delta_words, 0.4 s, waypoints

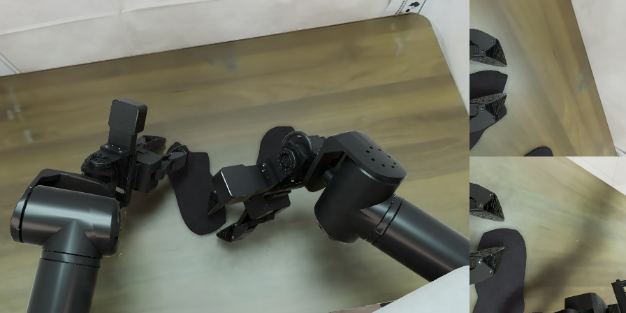R -33 845 236, -56 82 -15, -37 -9 92, 38. L -121 847 390, 34 70 62, 91 -9 -40, 38. Camera 880, 0 92 40, 100 0 0

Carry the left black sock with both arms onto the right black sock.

R left 3 down 22 near 1 ccw 1 L left 3 down 23 near 1 tipaway 0 close 1
